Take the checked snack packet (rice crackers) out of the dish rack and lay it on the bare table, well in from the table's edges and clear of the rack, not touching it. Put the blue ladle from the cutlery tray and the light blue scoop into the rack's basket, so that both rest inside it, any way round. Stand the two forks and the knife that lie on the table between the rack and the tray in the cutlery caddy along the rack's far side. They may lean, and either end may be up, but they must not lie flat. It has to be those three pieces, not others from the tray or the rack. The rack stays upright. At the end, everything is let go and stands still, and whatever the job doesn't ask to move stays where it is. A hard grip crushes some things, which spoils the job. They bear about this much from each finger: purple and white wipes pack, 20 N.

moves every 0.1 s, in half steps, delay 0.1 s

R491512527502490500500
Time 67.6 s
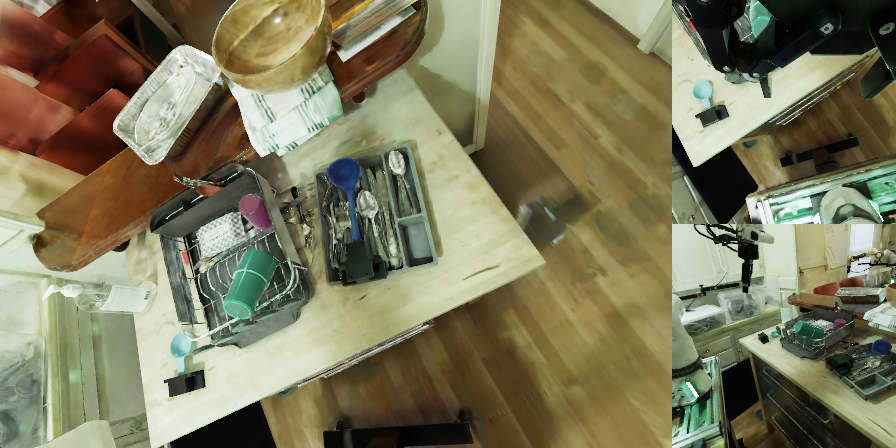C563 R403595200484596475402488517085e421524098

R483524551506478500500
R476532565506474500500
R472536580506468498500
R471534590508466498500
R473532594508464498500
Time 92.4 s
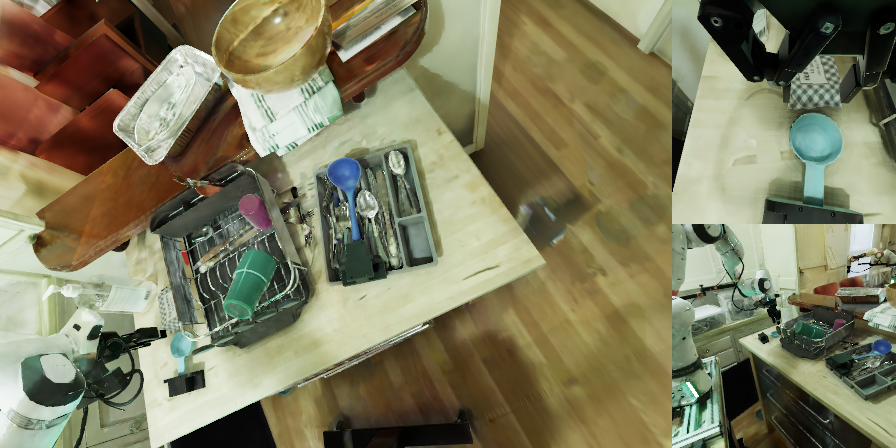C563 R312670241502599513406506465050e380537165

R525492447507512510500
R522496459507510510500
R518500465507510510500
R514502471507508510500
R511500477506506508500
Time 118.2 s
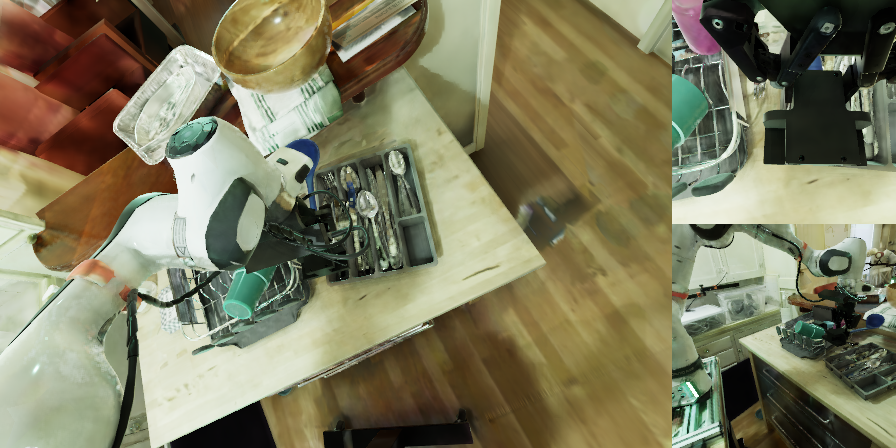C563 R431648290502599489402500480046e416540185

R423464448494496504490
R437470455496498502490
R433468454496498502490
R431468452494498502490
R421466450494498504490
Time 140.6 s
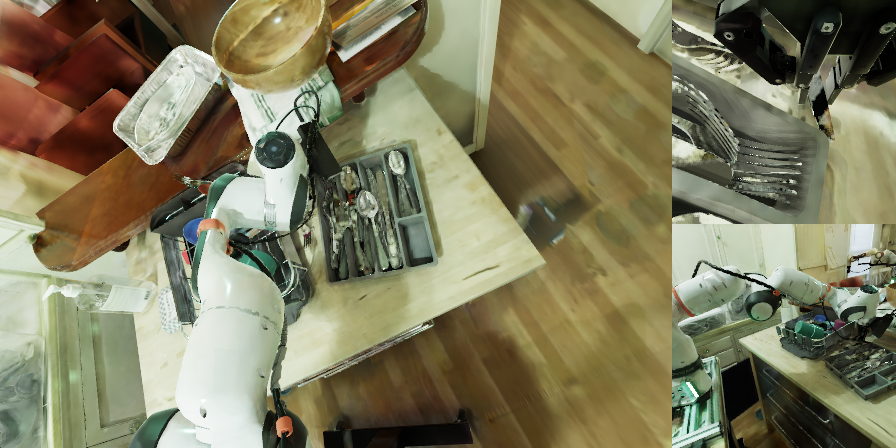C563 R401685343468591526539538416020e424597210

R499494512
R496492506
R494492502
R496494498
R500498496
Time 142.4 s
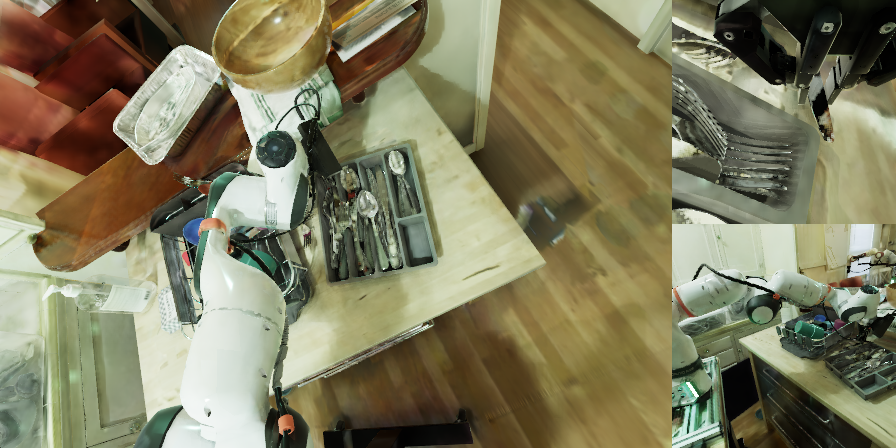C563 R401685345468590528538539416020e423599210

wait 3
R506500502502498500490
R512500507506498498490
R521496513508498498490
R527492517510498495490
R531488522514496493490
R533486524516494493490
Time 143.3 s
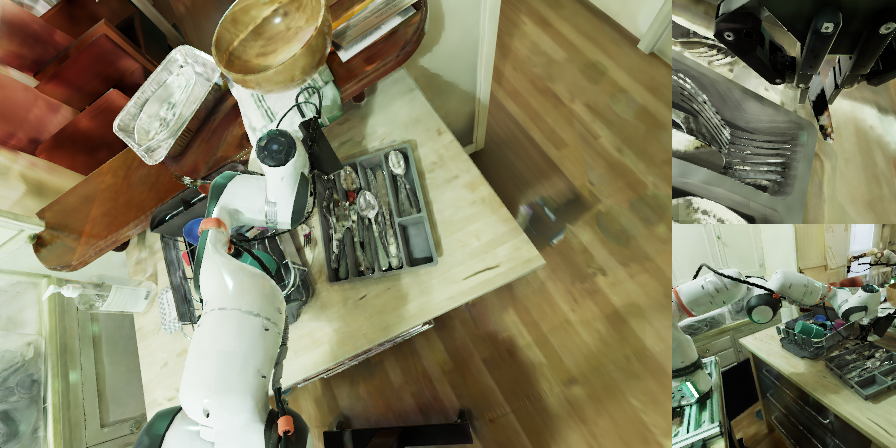C563 R403684345469591529538540416020e423599210

R533484524516494493490
R535484524516494491490
R535482524515494489490
R533482524515494489490
R533480522513494487490
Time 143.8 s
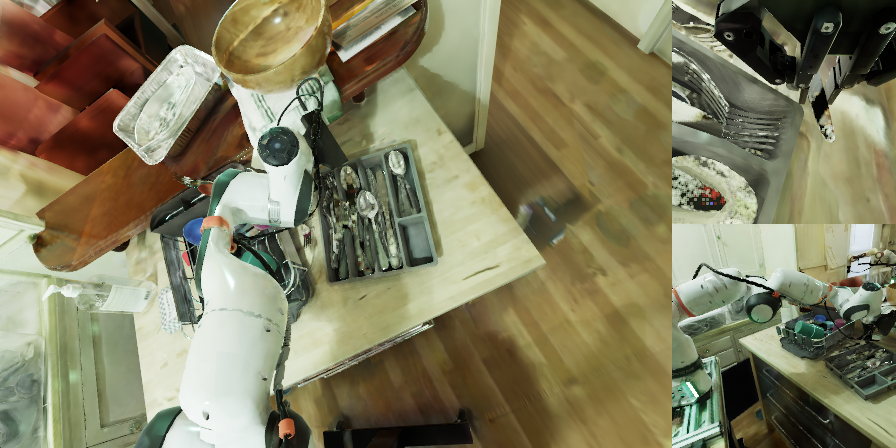C563 R408681348472590534541543419020e424598210

R535478524515492487490
R544472528517492483490
R550466529519492481490
R552462529519494481490
R548464527517494483490
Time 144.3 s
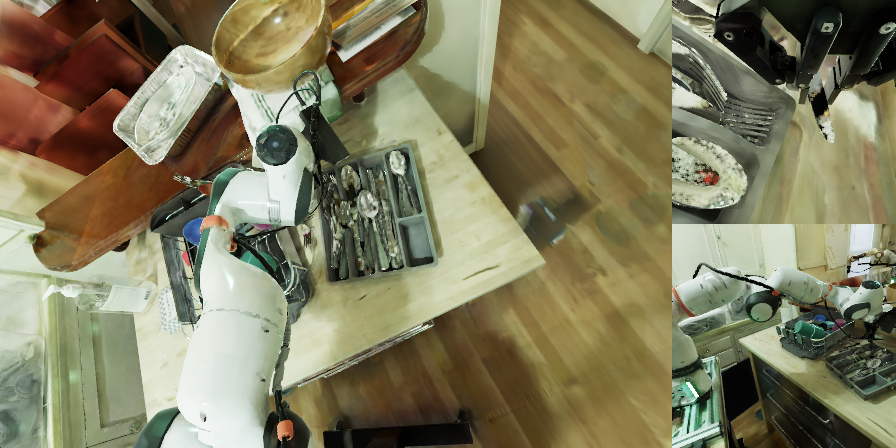C563 R410679350475590536545544422020e424597210

R556458531519494481490
R564450533521492477490
R574440536523492473490
R568440532523492473490
R555442525521490473490
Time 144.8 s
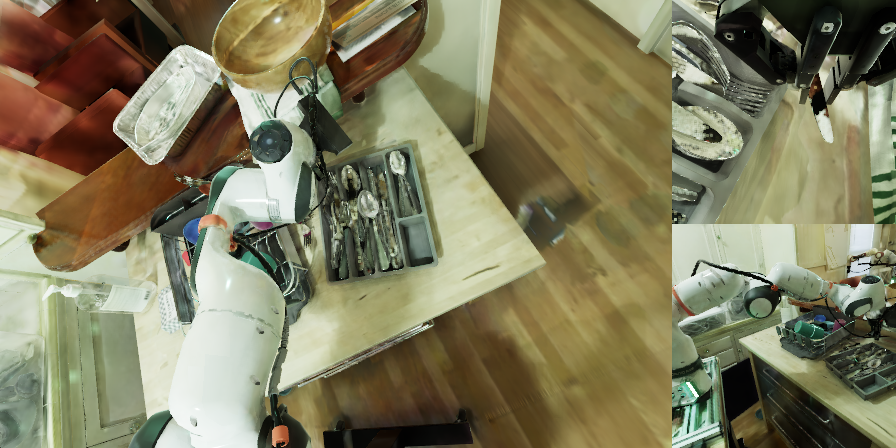C563 R418672354483589543550545426018e425594210

R551448519518490471490
R549448515516490471490
R547446513516490471490
R533438510513490479490
R518432505509492485490
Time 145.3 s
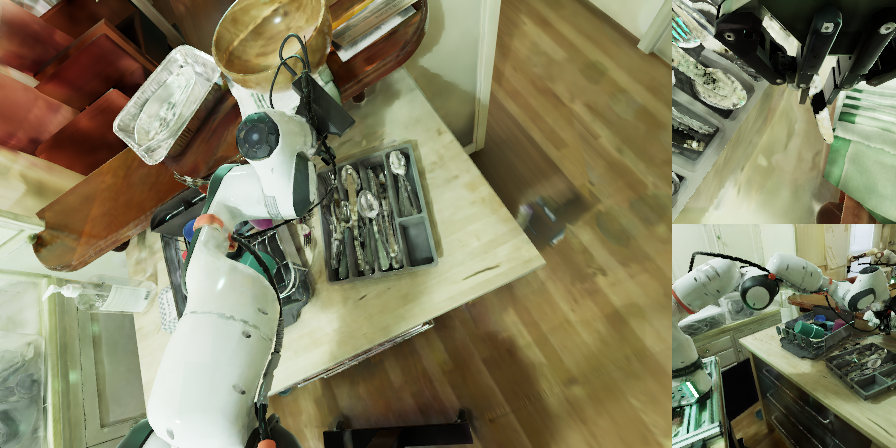C563 R428661358495586551558544432018e426587209

R504452502505492490490
R500474498504492492490
R498496496502492494490
R498508496500492494490
R498508498502492494490
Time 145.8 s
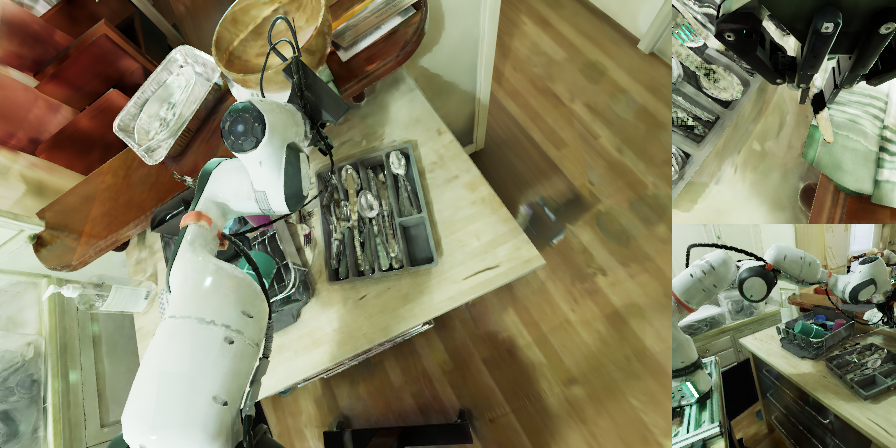C563 R430653359497585553560544433018e427582208

R500506500502494494490
R498502500502494496490
R498498502
R496496504
R498496502
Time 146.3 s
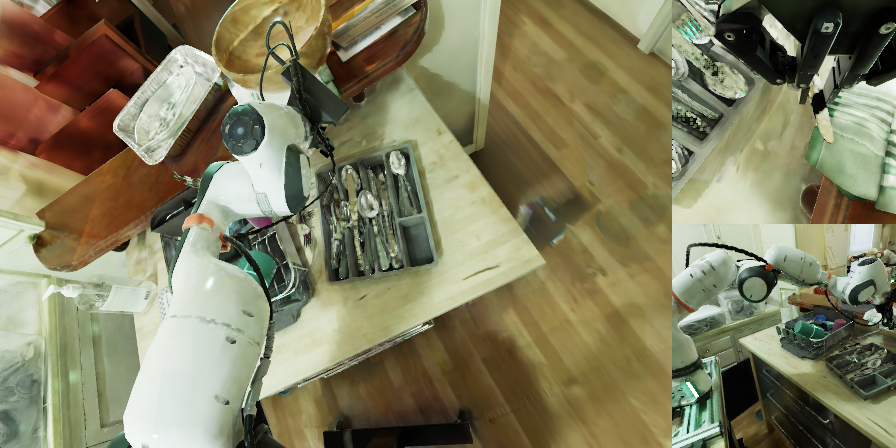C563 R430654358498585552563542435018e427582208

hold
hold
hold
hold
R498460498502502496490
R496418496505502490490
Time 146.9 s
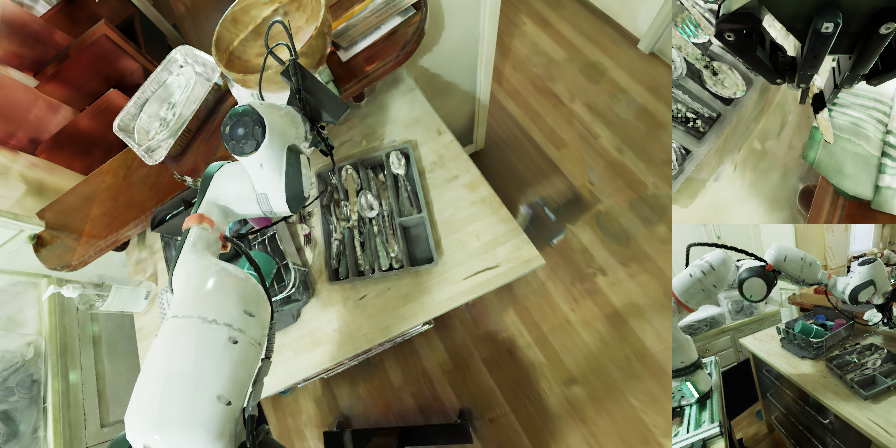C563 R430654358497585553564542436018e427580207

R485378489507502484490
R475356477507504480490
R458356462505504476490
R447362449505506476490
R432380438505506476490
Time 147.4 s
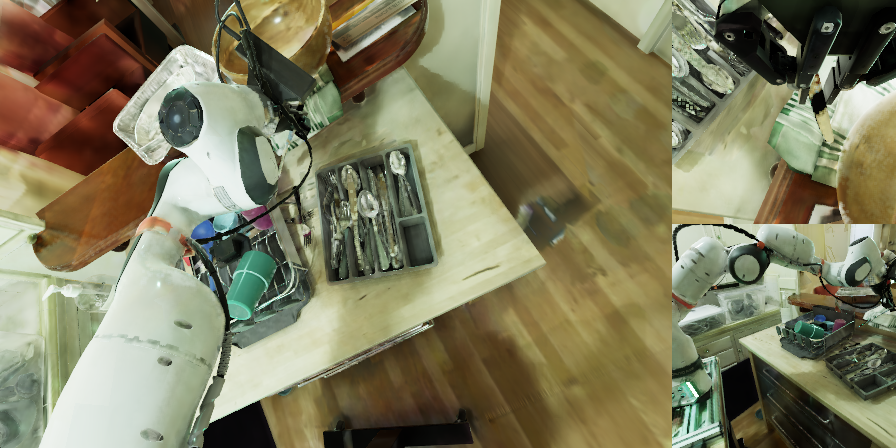C563 R425631358505581558570539440018e423567203

R422394430507506476490
R424418432507506478490
R428436436505506482490
R435448442505506484490
R458464460505506490490
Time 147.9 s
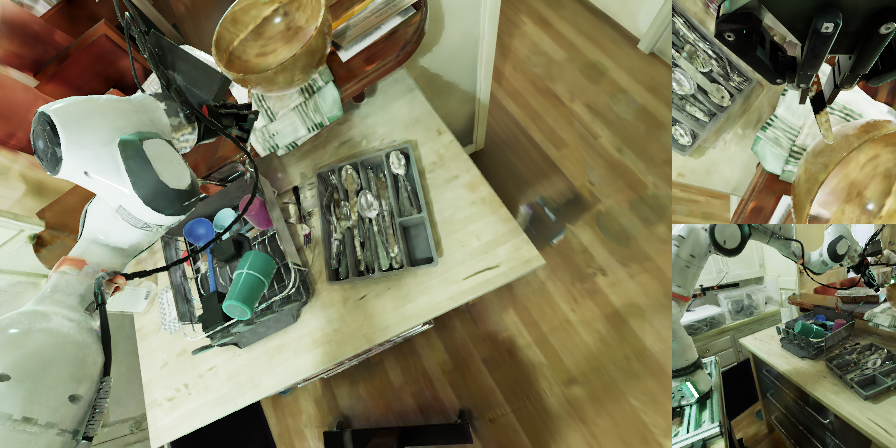C563 R409612348517577561576530442018e413549193

R454468464505506490490
R446466467507506488490
R432462466509506487490
R442466473508506492490
R438466473507506490490
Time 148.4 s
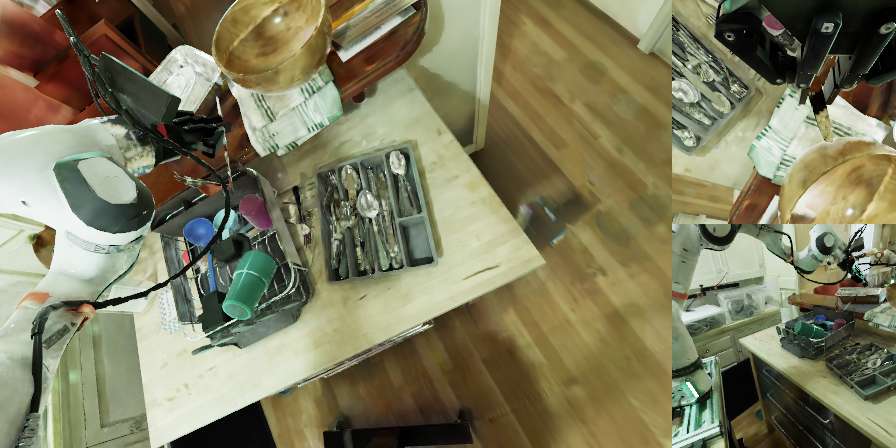C563 R398607341523573564578525443018e407543186

R438464471507506488490
R430464470509508485490
R443468475507508490490
R439468475507508490490
R437468477509508487490
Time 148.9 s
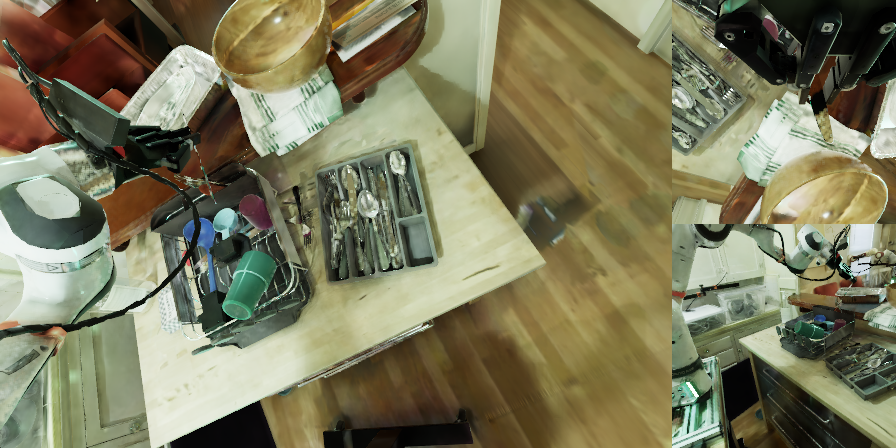C563 R384604335527569567581521445018e401539182

R429466476511508485490
R441470481509508489490
R435470482509508489490
R433468484511508487490
R423464482513508485490
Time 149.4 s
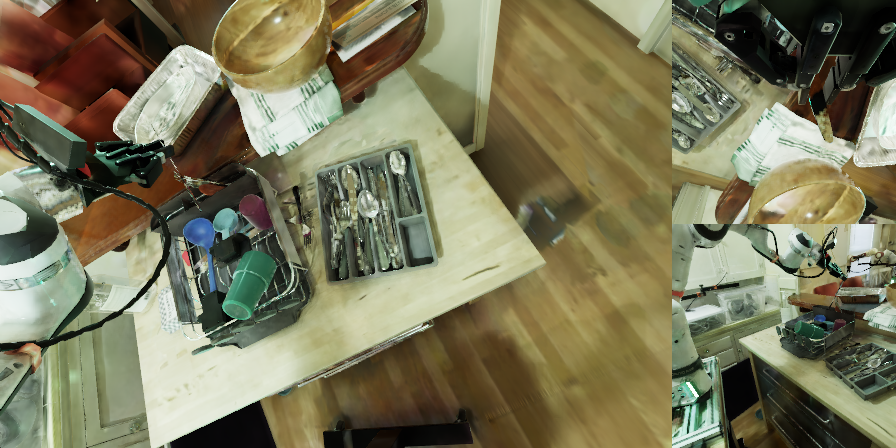C563 R371601330532565569582517446018e395538179

R437466489513508489490
R432464494515508489490
R428462498517510487490
R416462499517510485490
R426464506515508487490
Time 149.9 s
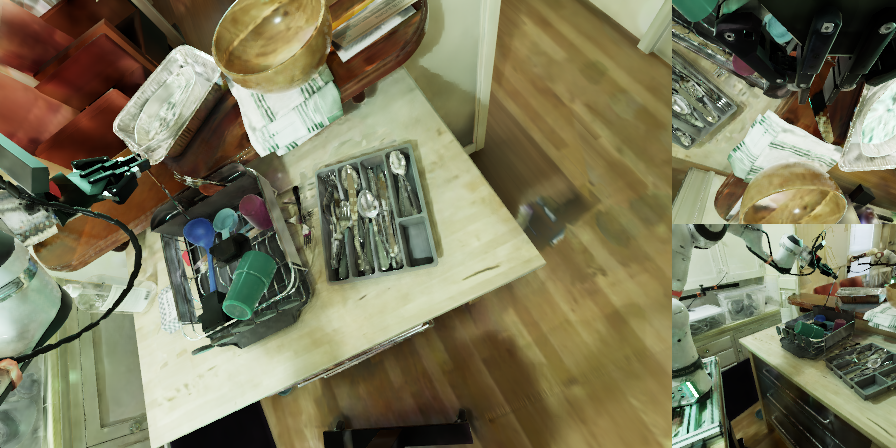C563 R359600325537559572583513446018e390539176

R418468511517508487490
R415472517521508487490
R411474517523508485490
R417474519521508487490
R425478520519508489490
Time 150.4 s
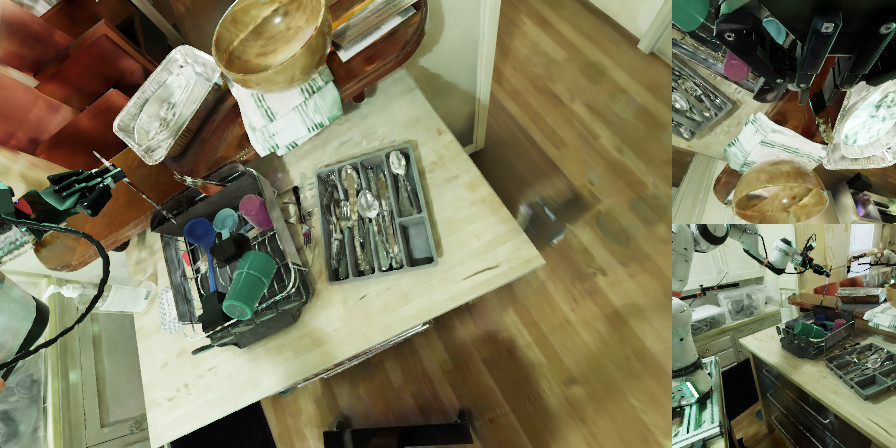C563 R346599321542552574584508447018e383542175

R435478522520508491490
R443478523520508491490
R449478523520508493490
R453478521518508493490
R455476519518508495490
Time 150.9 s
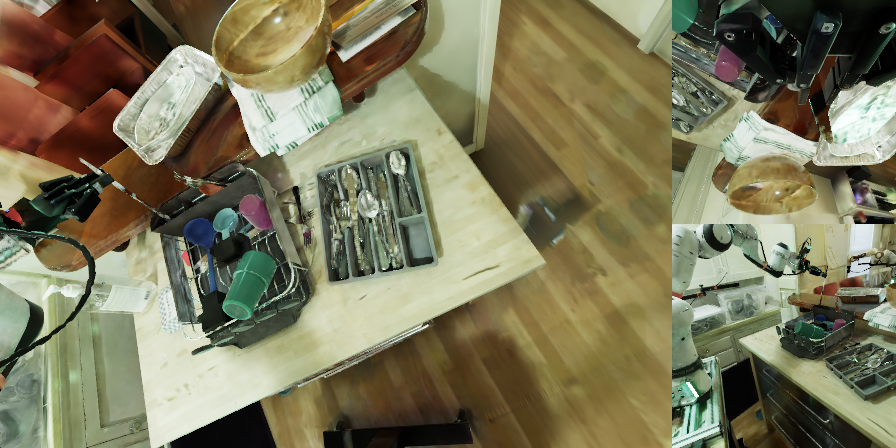C563 R337599321545546576584506446018e377547177

R457476516516506495490
R457476516516506495490
R459476514516506495490
R463478514516506495490
R469478514514506497490
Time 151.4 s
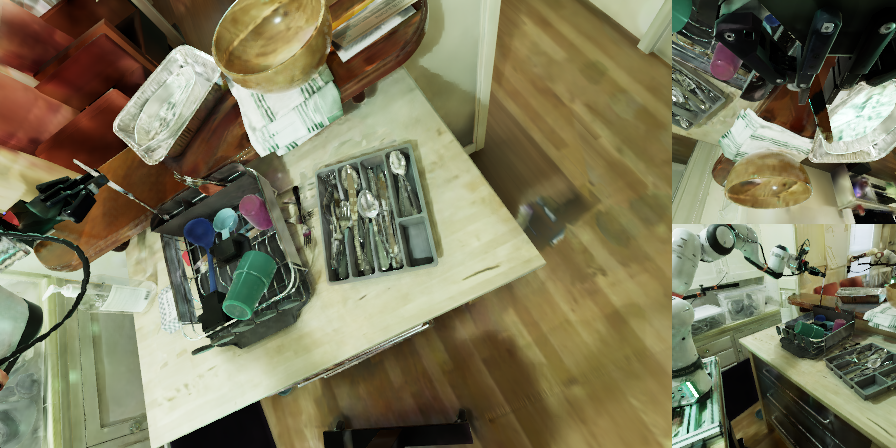C563 R334600322547543577584505446018e374550178

R473476514514506499490
R477474513514506499490
R477474511512506499490
R477476511512506499490
R474476509512504501490
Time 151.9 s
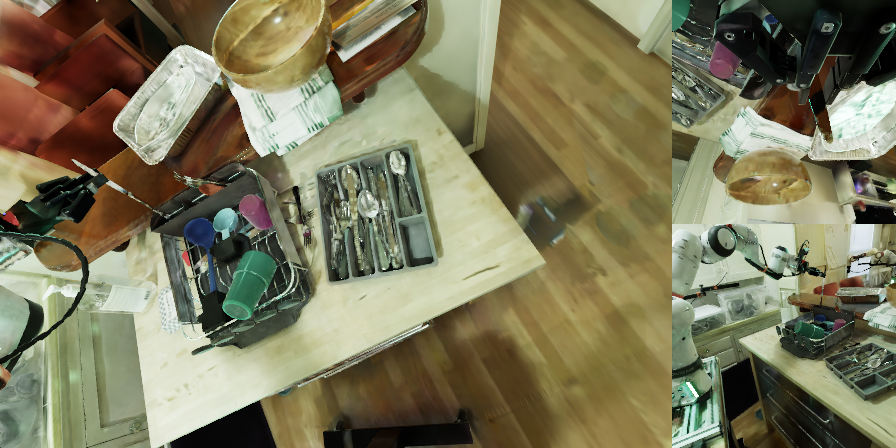C563 R333600322549541577583504445018e373552178

R476476509510502501490
R485472511508500504490
R492472508
R498478506
R502490502
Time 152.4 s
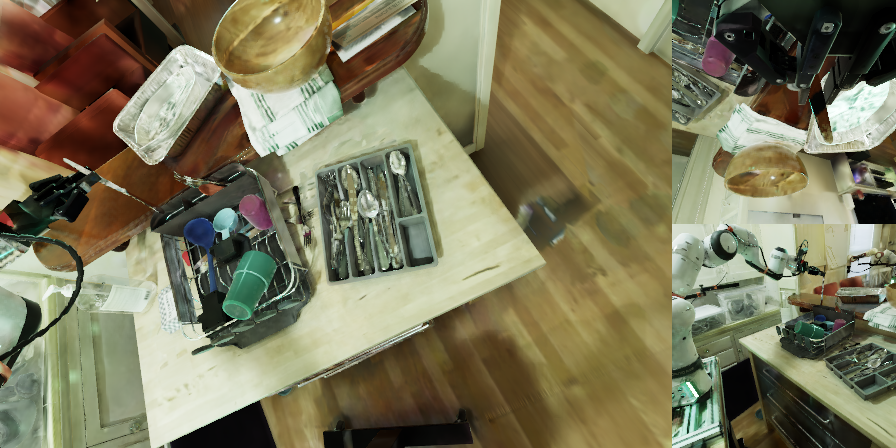C563 R330597323550537579583507444018e370555179

hold
R504506498
R504506498
R504506498
R502506498
R502506496
R500506496
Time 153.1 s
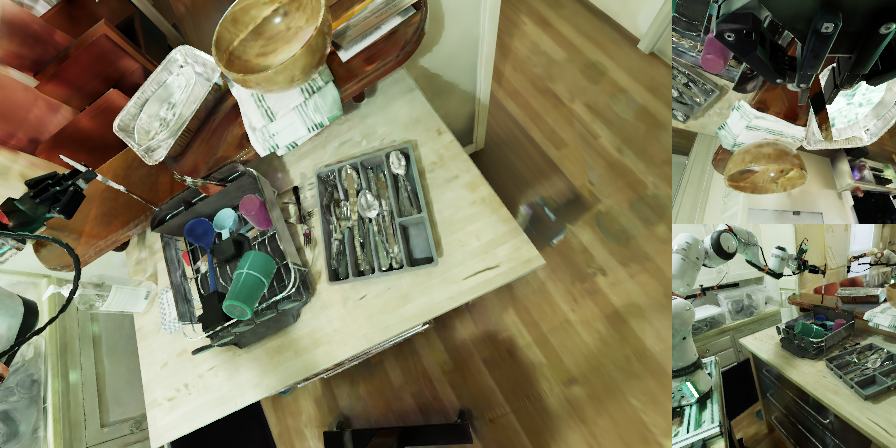C563 R330596324550537579583508444018e370555179

R500504496
hold
hold
hold
hold
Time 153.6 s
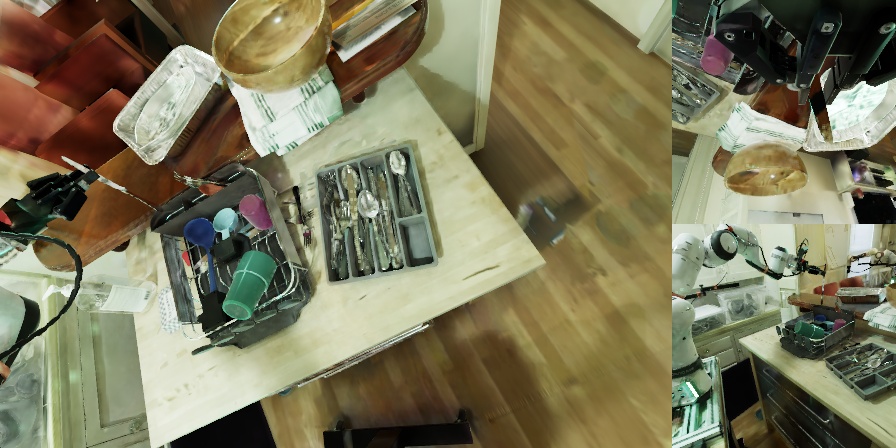C563 R330597324550537578583508444018e371555179

hold
R500516498
R500536496
R502562500
R504580506
R507590512
R507590516
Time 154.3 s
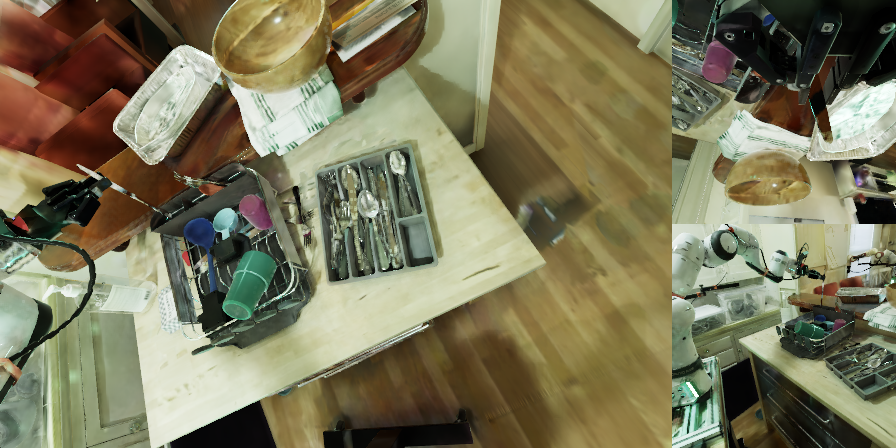C563 R331605322550539578583507444018e370555179

R503566518
R501556518
R499544518
R499542518
R499530518
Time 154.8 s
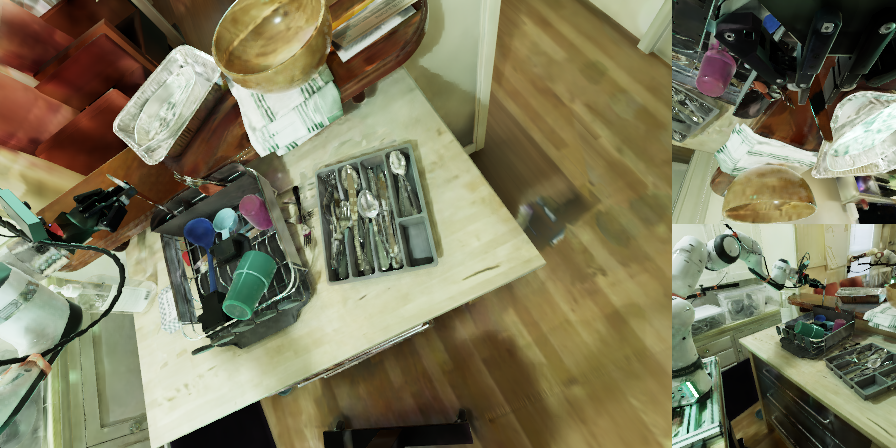C563 R332618323550539578583507444018e370558181

R499528518
R499524518
R499524516
R499522516
R499522516
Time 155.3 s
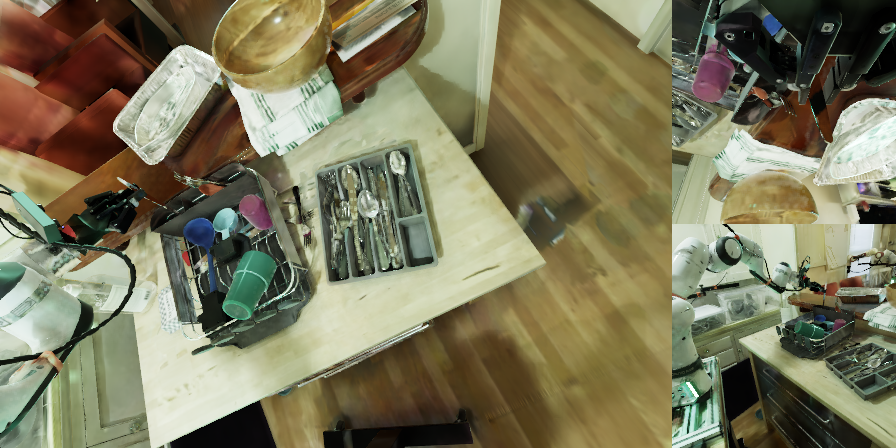C563 R333623323549539577583507444018e369560182

R499522516
R499520518
R499516516
R499510516
R497506516504500498514
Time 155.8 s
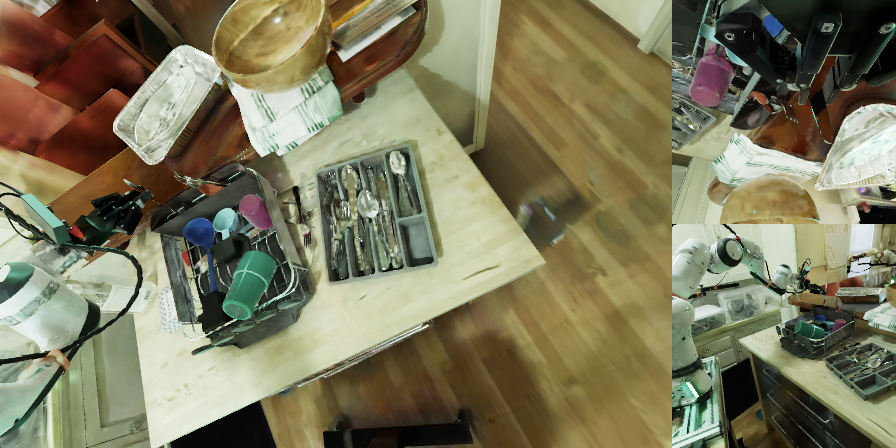C563 R333626324549539577583507444018e369562183

R497502516504500498514
R497502516504500498514
R495502514504500498507
R493502512
R490502509
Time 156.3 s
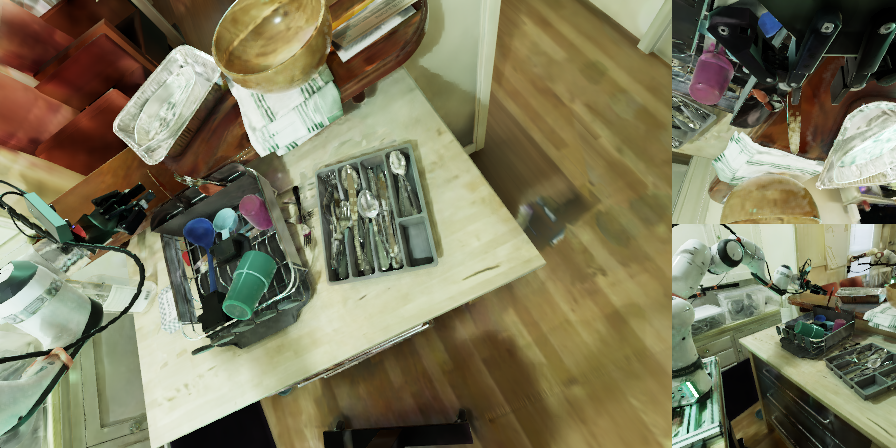C563 R334626325550539578582507444032e369562183

R492500504
R494498500
hold
hold
R504500496
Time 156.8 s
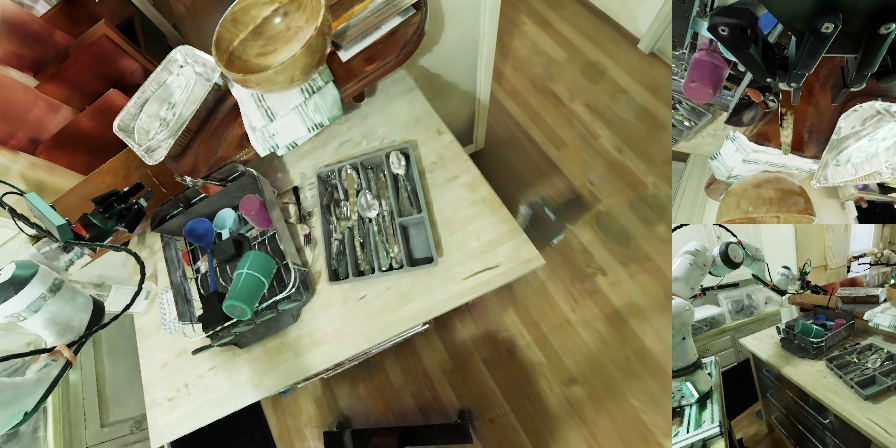C563 R332626326549537579583507444032e368565184

R504500496
R504502496
R504502496
R504502496
R504502496
R504502496
R504502496
R504502496
R504502496
R504502496
R504502496
R504502496
R504500496
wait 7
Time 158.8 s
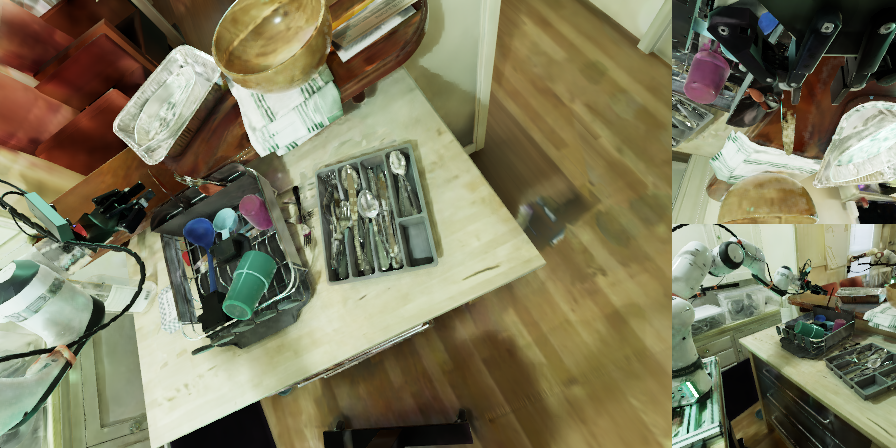C563 R333626326550537578582507444032e368564184

hold
hold
hold
hold
R485492481
R472482460
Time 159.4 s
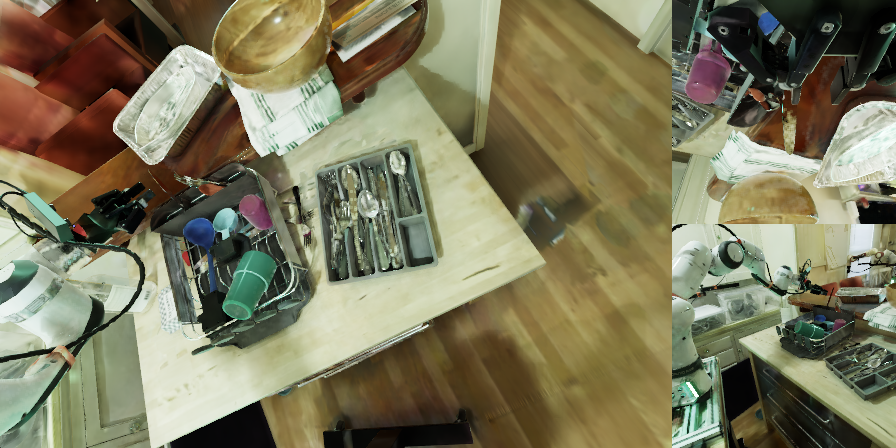C563 R333626325550538578583507444032e368564183

R465472442500506506500
R464468432499514512500
R483472443497526522500
R504480460498534530500
R523490479498538534485
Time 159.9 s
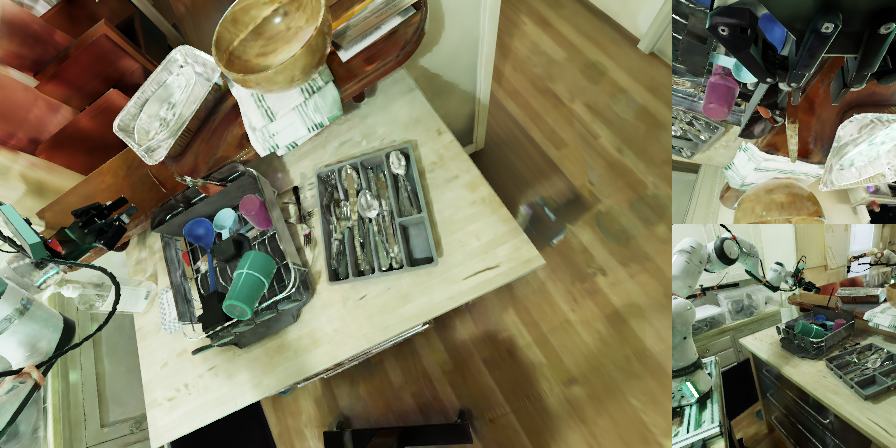C563 R327622315554542573577510437032e366560179

R534494494500540534485
R540498504500542536487
R545502510500544536500
R549504513500544536500
R553508517500544536500
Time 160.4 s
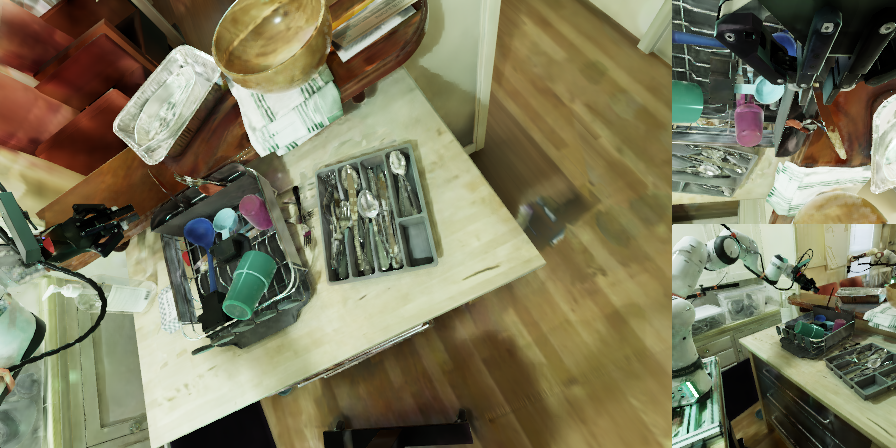C563 R335621309561556556555521419017e368559180

R555514519500544536500
R559518521500544536500
R561520523502546536500
R563522525502546536500
R568524526502546536500
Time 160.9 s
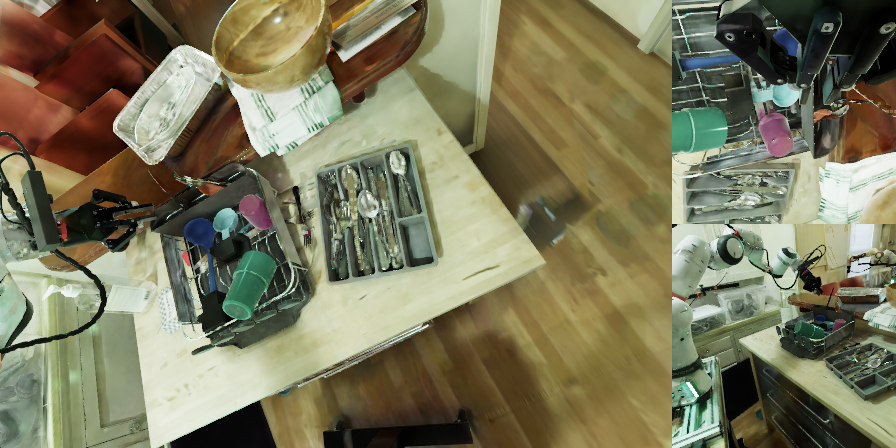C563 R347622308560571537526526407017e374559185

R570528528502546536500
R572530530502546536500
R574532530502546534500
R576532530504546534500
R578534530504546534500
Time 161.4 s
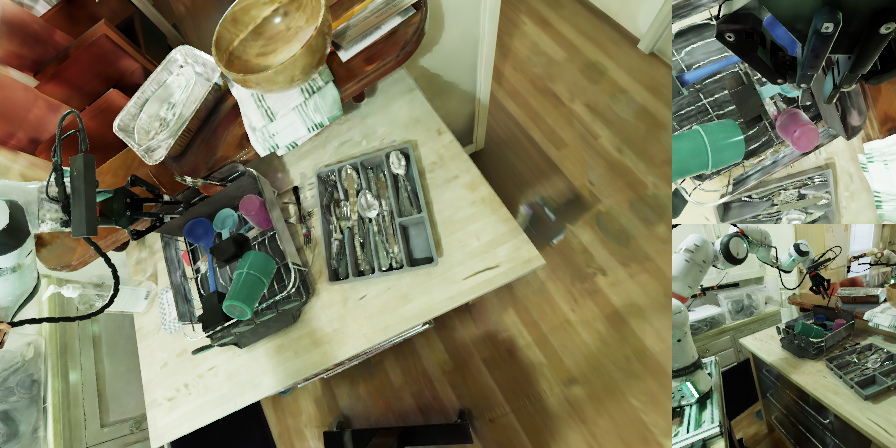C563 R362627310551584519493526404017e382559190

R578538532504546536500
R578540534504546536500
R578542538504544536500
R578546540506544536500
R579552544506544536500
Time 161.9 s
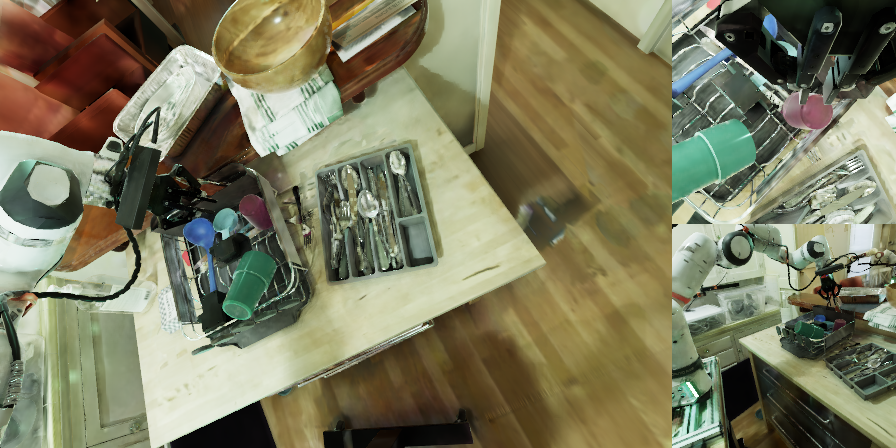C563 R377634311535594504462518409017e392559195

R579560544506546536500
R577566544506546536500
R577570546506546536500
R575572546506546534500
R573574546506546534500
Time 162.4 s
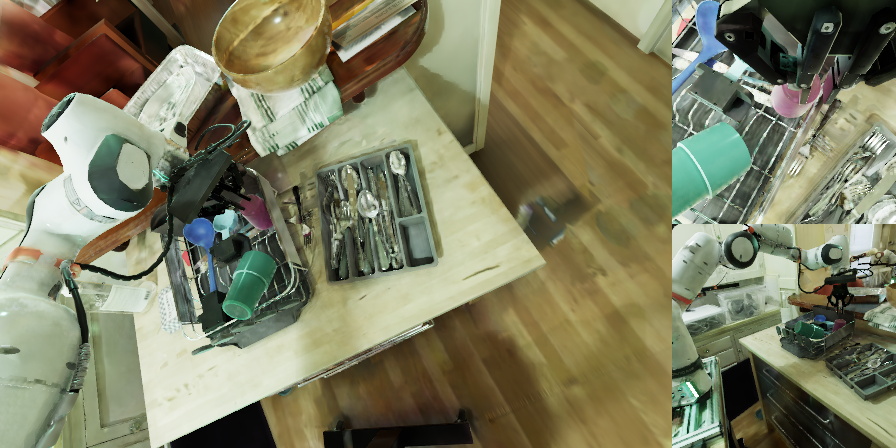C563 R391643315513599496436505424017e403561199

R567576546506546534500
R565578546506546534500
R559582547506546534500
R555584547504546534500
R540564542505534524500
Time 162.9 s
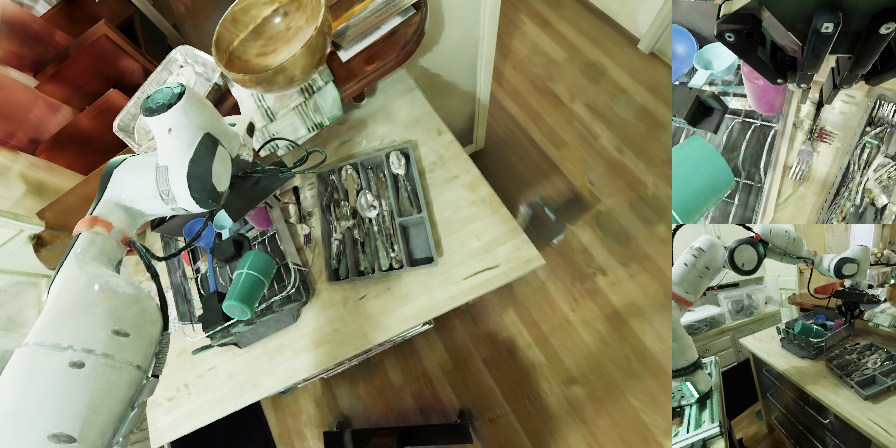C563 R402655318489599495418488443017e413566203

R532562540505532522500
R522556541505532520500
R520554539505532520500
R524544537505524514500
R524542535505522512500
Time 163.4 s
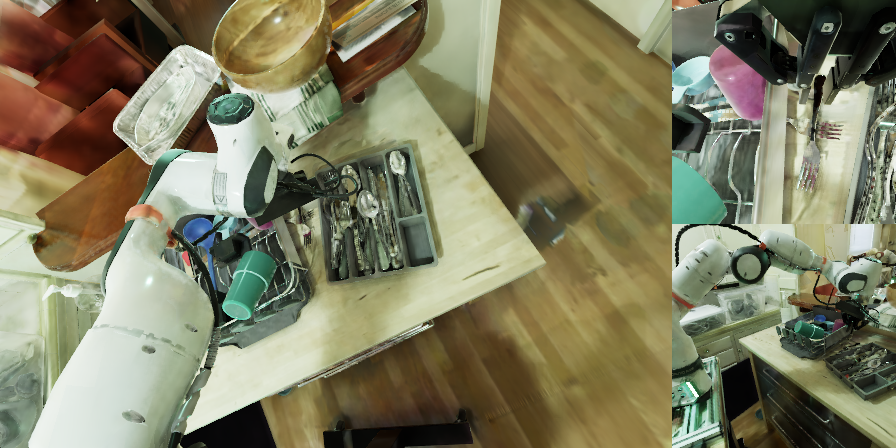C563 R404665320474596496413475458017e419571205

R520538533505520510500
R518536533507520510500
R518534533506518508500
R520534531504518508500
R522534527504518508500
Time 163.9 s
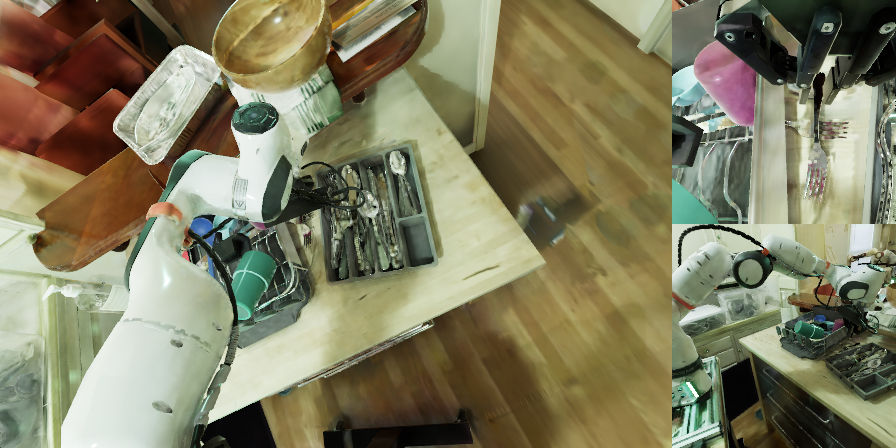C563 R404669321467594499412468465017e421574206

R522534527504518508500
R524532527504516506500
R525528525504514502500
R525522525504512500500
R525518525504510500500
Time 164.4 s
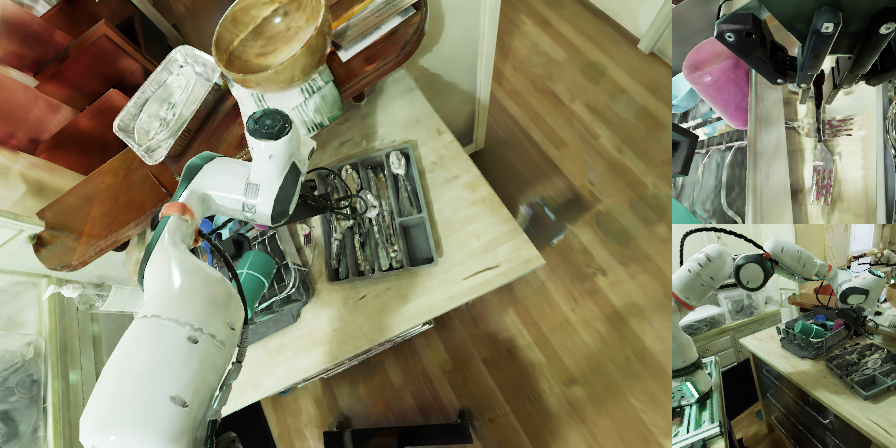C563 R403672322463593500411465470017e422576207

R525516525506508500500
R527516525506508500500
R527516523506508500500
R523514519504508500500
R515510515
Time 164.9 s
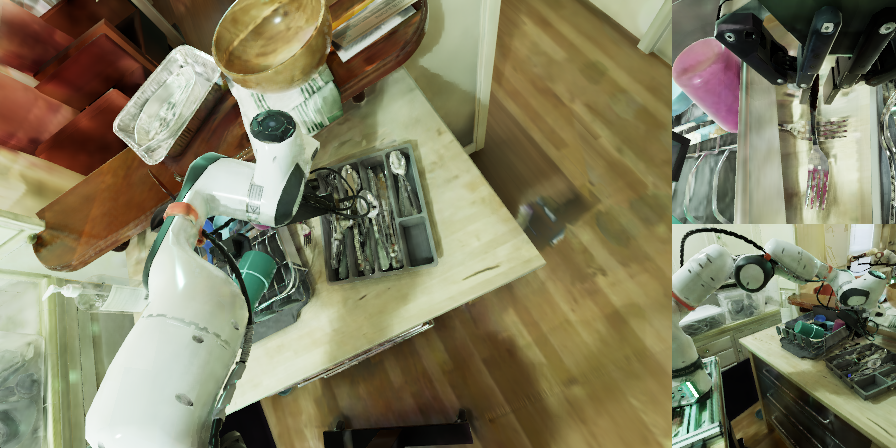C563 R405673323463593502411465472017e423576207

R507504512
R498500508
R496498506
R498498502
hold
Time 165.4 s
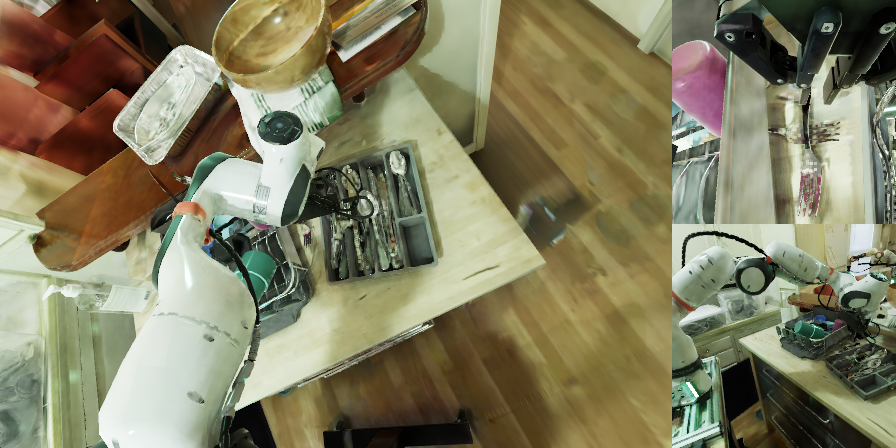C563 R406674325463593504410465473017e424578207

hold
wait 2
R492516498
R484532499
R476544501
R474552505
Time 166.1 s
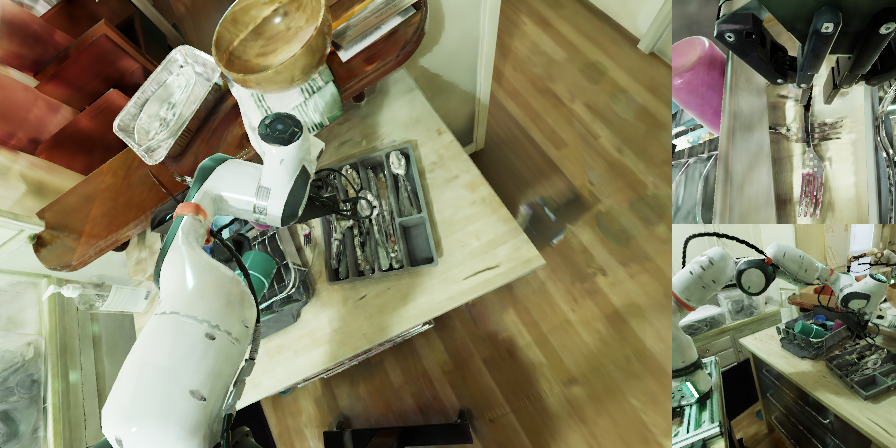C563 R405676325463593503410465473017e423579207

R476548507
R482542507
R488528509
R492518508
R494512508
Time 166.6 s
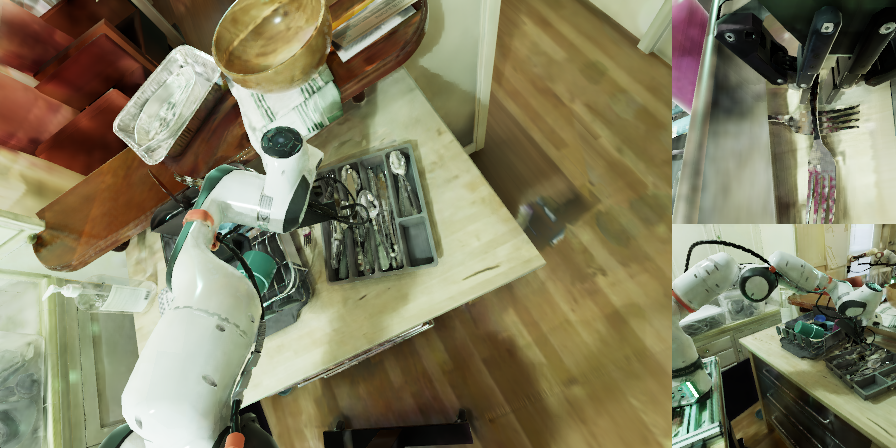C563 R401685324463593503410465473017e422584209

R494510506
R492512506
R492514504
R492512504502498500495
R494510504502498500495
